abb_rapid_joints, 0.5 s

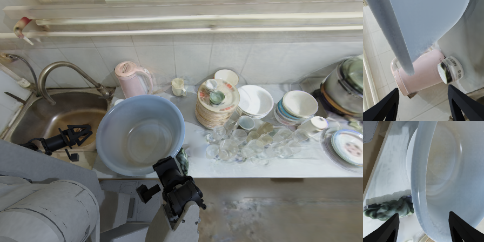R joints 54 -4 -65 153 4 45 90, 149 -359 192, 49 37 -79, 70 38 61, 55. L joints -33 13 -16 -144 -95 -37 30, 317 0 154, 61 -72 -32, 3 42 -91, 55. Camera 39 -435 733, 49 2 -87, 1 -100 -2
T_ROB_R: MoveAbsJ [54.2,-4.2,-64.7,153.1,4.5,45.1,89.6], vmax, fine, tool0;
T_ROB_R: g_MoveTo 55.4;
T_ROB_L: MoveAbsJ [-33.4,13.4,-16.3,-144.1,-95.0,-36.6,30.0], vmax, fine, tool0;
T_ROB_L: g_MoveTo 55.2;

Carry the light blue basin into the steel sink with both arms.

T_ROB_R: MoveAbsJ [55.4,-4.1,-63.3,153.6,7.3,47.5,87.8], vmax, fine, tool0;
T_ROB_R: g_MoveTo 56.2;
T_ROB_L: MoveAbsJ [-27.9,16.7,-18.7,-143.9,-87.3,-36.3,36.4], vmax, fine, tool0;
T_ROB_L: g_MoveTo 56.1;
